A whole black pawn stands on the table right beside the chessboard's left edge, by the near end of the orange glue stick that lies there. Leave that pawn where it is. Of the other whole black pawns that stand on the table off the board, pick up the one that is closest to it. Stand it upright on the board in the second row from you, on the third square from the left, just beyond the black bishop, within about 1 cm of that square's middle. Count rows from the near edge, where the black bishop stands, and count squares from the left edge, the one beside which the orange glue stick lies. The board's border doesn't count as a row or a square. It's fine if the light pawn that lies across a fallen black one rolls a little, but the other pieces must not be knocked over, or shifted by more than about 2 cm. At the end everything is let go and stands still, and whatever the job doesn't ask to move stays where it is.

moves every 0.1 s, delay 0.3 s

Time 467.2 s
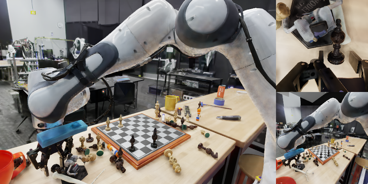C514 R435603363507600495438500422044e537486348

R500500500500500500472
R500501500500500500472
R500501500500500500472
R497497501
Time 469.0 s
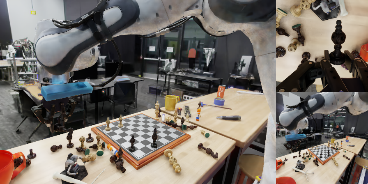C514 R436569376496600506433501426028e551472342

R567504549502499506490
R565502548502499506490
R564501548503499506490
R563501549503499507490
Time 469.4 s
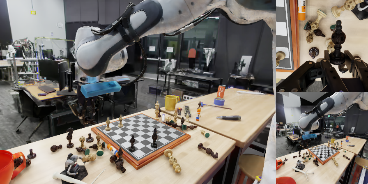C514 R456570395492599510430502428028e563465341

R562501550503499507490
R561502551503499507490
R560501552503499506490
R559503553503499506490
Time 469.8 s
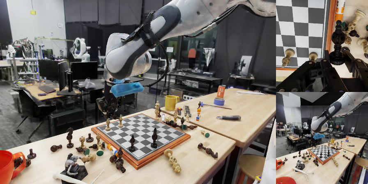C514 R475571412487598514429501430028e573462340

R558504554504499506490
R556511554504499506490
R554518553504499506490
R545533546504499506490
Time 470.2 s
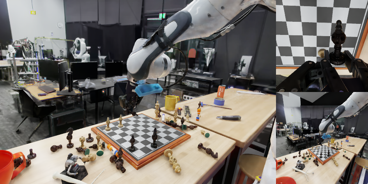C514 R495572429482597518427499432028e579460339

R536547542504499506490
R520550529503499504490
R508548520503499502490
R498532513502498501490
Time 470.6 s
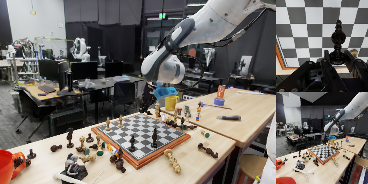C514 R513577444476595523425497433028e580461342

R492518509501497501490
R491507508501497501490
R492502508501497501490
R493501508
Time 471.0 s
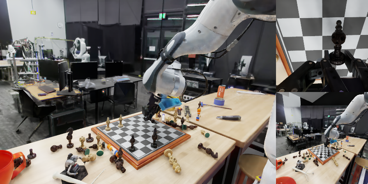C514 R518589448475594525425497434028e576463349

R493501508
R494502508
R495502507
R497503505
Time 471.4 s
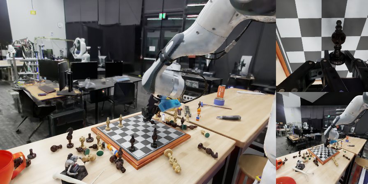C514 R517590448474593525425498433028e576464350

R498503502
hold
hold
R501498499
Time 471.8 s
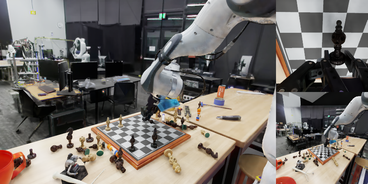C514 R516590450473593525426498432028e575464351

R501498499
R501498498
R501498498
R501498498
R501498498
R501498498
R501498498
R501505498
R501512498
R501518498
R501524499
R501524500
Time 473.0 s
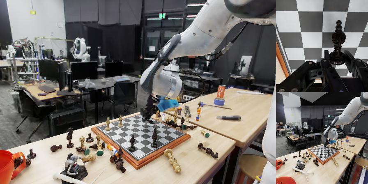C514 R516591451473593525426497432028e574465352

R501522502
R501516503
R500510503
R500506504
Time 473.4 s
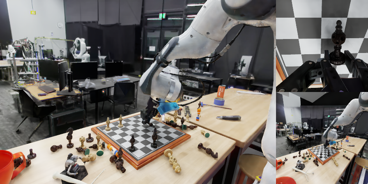C514 R516595450473593524426496432028e573466354

R500505504
R500505504
R500505504
R499505503
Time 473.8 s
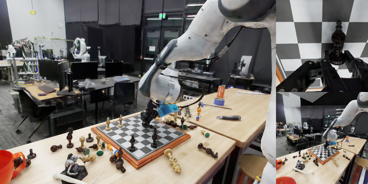C514 R516597449473593524426496432028e572467355

R499504502
R499503501
hold
hold
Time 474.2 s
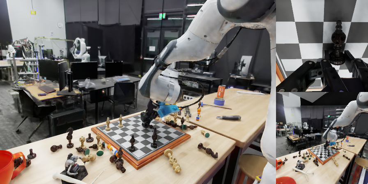C514 R516598450473593525426497432028e572467356

hold
R500501501500500500518
R500501501500500500518
R500501501500500500518
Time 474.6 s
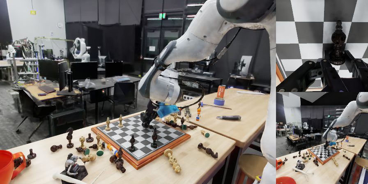C514 R516598450473593525426497432028e572467356

R500500501500500500511
R499498501
R499497500
R500497499
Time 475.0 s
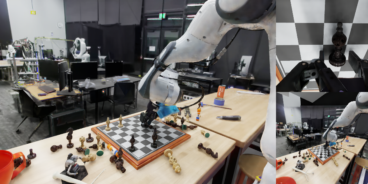C514 R516599450474593525426497432045e572467356

R500498499
R500498499
R500498499
R500498498
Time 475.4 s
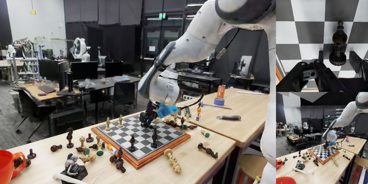C514 R516598451474593525426497432046e572467357

R501498498
R501498498
R501498498
R503493496504500504500
R506488493508500507500
R510487492510499509500
R515490488510498508500
R516493487509498505500
R518495489508498504500
R515496489508498505500
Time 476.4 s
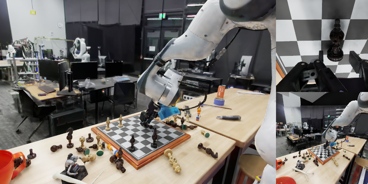C514 R516596450466589531426496433046e574467356

R510494492509499505500
R509495493511499507500
R508496493513498509500
R507496497510498508500
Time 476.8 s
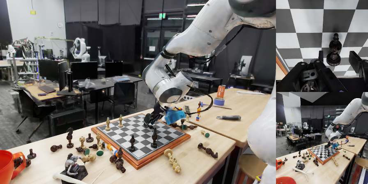C514 R520595445460584538427496432046e577465355

R508496501507499505500
R505496500504499502500
R501497497
R500497496
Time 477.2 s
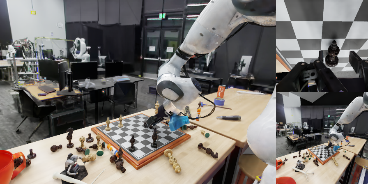C514 R522595443454577545428497431046e578464353

R501498496
R502499496
R502499497
R502500498
